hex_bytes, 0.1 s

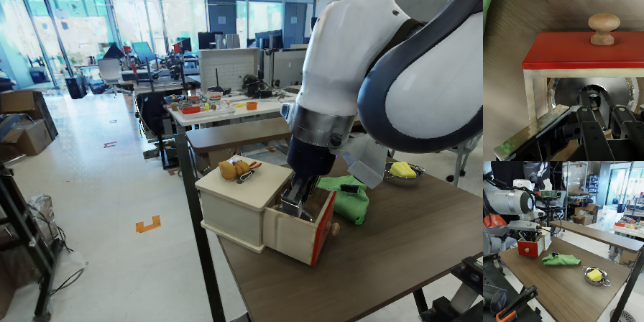R 91 298 357, -13 99 8, -53 0 -85, 17. Camera 353, -1 45 89, 100 3 0

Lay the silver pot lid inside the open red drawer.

7FE7FA803800800800F71
